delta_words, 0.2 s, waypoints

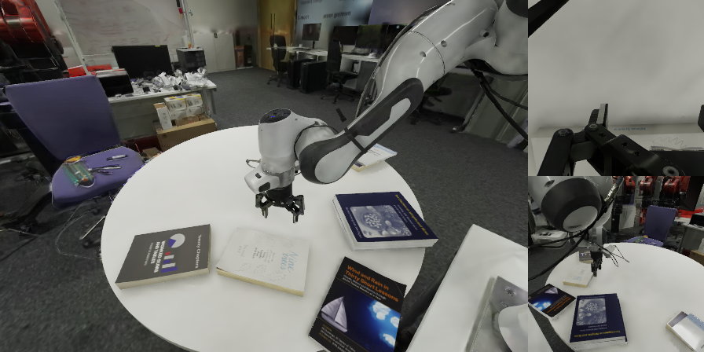R 36 509 457, 5 100 2, 96 -4 -29, 87. Camera 562, -2 60 80, 100 3 0

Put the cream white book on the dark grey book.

R left 19 down 40 near 9 ccw 1 tipleft 2 open 1
